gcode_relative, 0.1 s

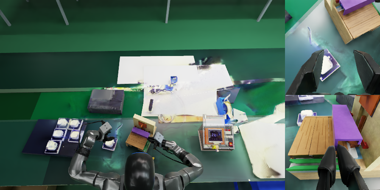R 296 -41 100, 40 87 -29, 91 -42 -1, 4. L 291 192 186, 33 -54 -77, -79 -60 8, 45. Camera -97 -6 1178, 57 0 -82, -1 -100 -1

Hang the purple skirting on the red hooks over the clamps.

T1 G91 G1 X-0.1 Y-0.7 Z-0.1 A0.0 B0.0 C0.0 S0.0
T2 G91 G1 X0.0 Y0.0 Z0.0 A0.0 B0.0 C0.0 S45.8
